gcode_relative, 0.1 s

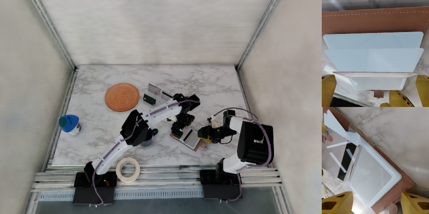R 206 -234 28, 7 65 -76, -8 -75 -65, 49. L 243 -144 42, -20 -20 -96, 79 -62 -3, 84. Camera -160 16 970, 51 -3 -86, -2 -100 2

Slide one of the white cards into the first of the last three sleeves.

T1 G91 G1 X0.4 Y0.0 Z0.0 A0.0 B0.0 C0.0 S50.3
T2 G91 G1 X0.1 Y-0.3 Z0.2 A0.0 B0.0 C0.0 S78.7
